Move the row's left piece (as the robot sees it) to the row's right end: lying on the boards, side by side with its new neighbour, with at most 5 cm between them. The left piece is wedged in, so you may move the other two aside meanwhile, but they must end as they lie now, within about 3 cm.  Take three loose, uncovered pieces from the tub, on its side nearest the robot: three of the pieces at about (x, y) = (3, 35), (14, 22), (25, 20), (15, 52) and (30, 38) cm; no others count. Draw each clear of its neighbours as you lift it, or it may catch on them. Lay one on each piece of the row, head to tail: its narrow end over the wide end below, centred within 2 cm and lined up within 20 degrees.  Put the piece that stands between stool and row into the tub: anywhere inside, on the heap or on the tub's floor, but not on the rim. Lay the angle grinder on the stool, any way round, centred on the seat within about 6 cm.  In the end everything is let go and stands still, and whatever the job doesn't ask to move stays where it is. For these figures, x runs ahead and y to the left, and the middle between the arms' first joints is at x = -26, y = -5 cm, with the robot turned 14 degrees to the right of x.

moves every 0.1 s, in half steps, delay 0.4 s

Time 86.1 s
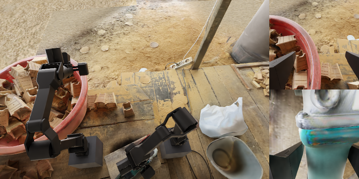C556 R503722275503600500561499421061 L416640381492565576600500510086

L547556543469568536500
R500478500 L547556543469568536500
R500456500 L545556542469566534500
R500426502 L539558540469564534500
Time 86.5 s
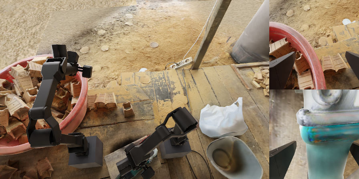C556 R503722275502600500561499421087 L421646385502573569598512485086

R501408506 L533562537469562534500
R500392514 L524568530471556532500
R501384520 L517572526472550530500
R502408518 L509578521472544530500
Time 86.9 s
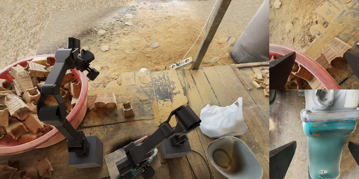C556 R502716275501600499561499421086 L431659395510589544571525434086

R502438512 L502582516472540530500
R501474504 L489592509474532529500
R502492502 L477598503474524527500
L468604498476518527500
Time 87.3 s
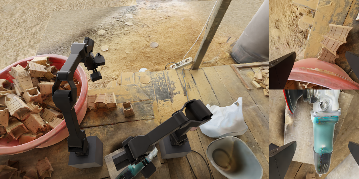C556 R502695277502600500561499421086 L436673401503598522535519408086

L464608495478516527500
L463606493478514525500
L465602491479512523500
L473574494485508518500
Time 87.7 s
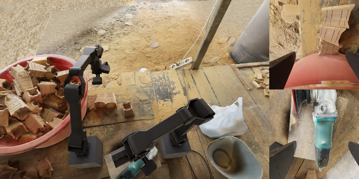C556 R502690278502600500561499421086 L433692402486599504513506401086

L480552495490506513500
L490522499495504505500
L498506500
hold
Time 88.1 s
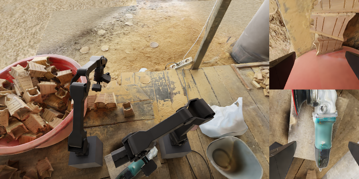C556 R502690278502600500561499421086 L427710400471595493504494400086

hold
hold
hold
L490516503500500500460
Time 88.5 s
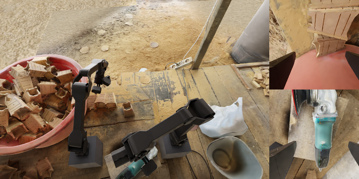C556 R502690278502600500561499421086 L425717400466593490501490401086

L477532505500500500460
L467550504500500500460
L463556507500500500460
L467554504500500500472
L474546500500502500486
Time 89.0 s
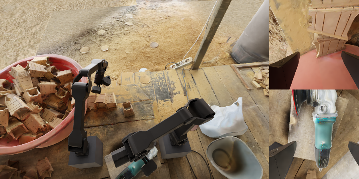C556 R502690278502600500561499421086 L424719400466593490501489401061

L480542497
L486540496
L489530488
L494520485
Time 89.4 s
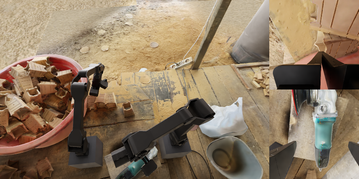C556 R502690278502600500561499421086 L417728401466593490501490401000

L495510475
L498502469
L499502462
L499502460502500500500
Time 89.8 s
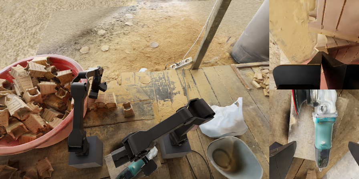C556 R502690278502600500561499421086 L414736399466593490500490401000

L500502452504500501500
L501502450506498501500
L501502448508500501500
L499500447508500501500
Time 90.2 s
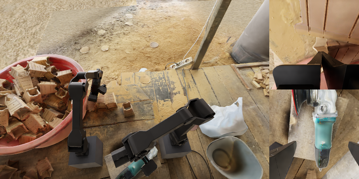C556 R502690278502600500561499421086 L414736393466593491500490400000

L499500447508500501500
L499502447508500501500
L501502450508500501500
L501502448508500501500
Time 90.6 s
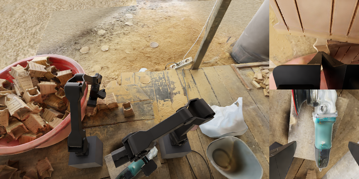C556 R502690278502600500561499421086 L414736384465594495501495400000

L500500454506500501500
L499500460506500501500
L499500478
L499502490
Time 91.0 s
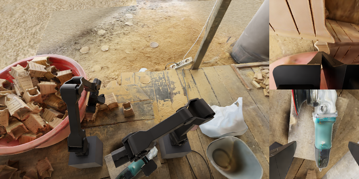C556 R502690278502600500561499421086 L414736373465594500500500400000

L512500498
L525498497
L533498492
L532498490
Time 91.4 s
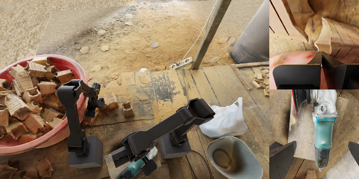C556 R502690278502600500561499421086 L414736367464593503501504400000

L531496480
L532496470
L531498462
L527498461
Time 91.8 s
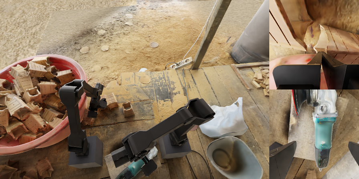C556 R502690278502600500561499421086 L418736367464593503500504400000

L522500455
L519502450
L515504448
L514502455
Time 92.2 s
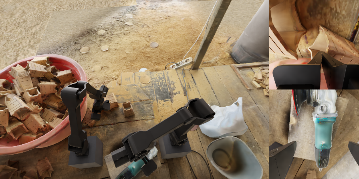C556 R502690278502600500561499421086 L425734362464593505500506400000

L508504453
L502504452
L498504455
L497504459
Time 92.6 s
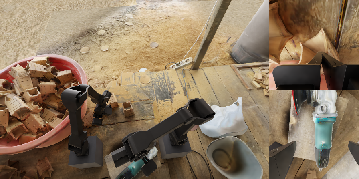C556 R502690278502600500561499421086 L428734353464593503500504400000

L499502478
L499502492
hold
hold
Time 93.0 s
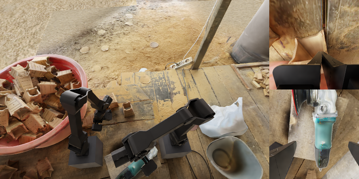C556 R502690278502600500561499421086 L429735343464593504500504400000

hold
hold
L518496502
L536492505
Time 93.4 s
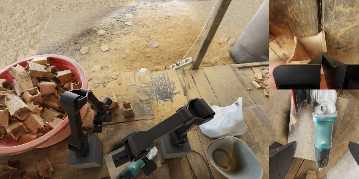C556 R502690278502600500561499421086 L429735342464593504501505400000

L534490531
L522494549
L506496577
L495498594
L489498595
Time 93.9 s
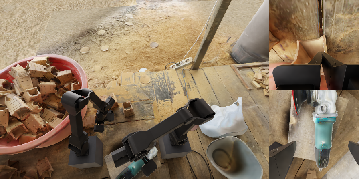C556 R502690278502600500561499421086 L433734343464593504501505400000

L490500585
L491500567
L492500557
L490500541
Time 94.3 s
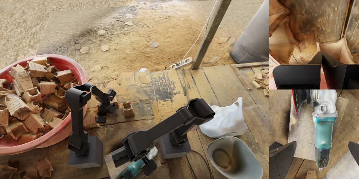C556 R502690278502600500561499421086 L434734358464593504501505400000

L489498533
L488500529
L488500527
L494500517
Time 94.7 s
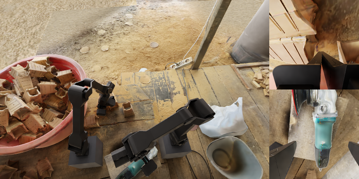C556 R502690278502600500561499421086 L432734371464593503501504400000

L499500506
hold
hold
hold
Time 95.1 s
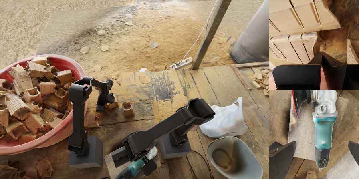C556 R502690278502600500561499421086 L430734376464593503501504400000

hold
L500488486500500500540
L502478470500500500540
L511456463501494494540
L519442464501488490540
L534416470501478480539
L544398476500472472529
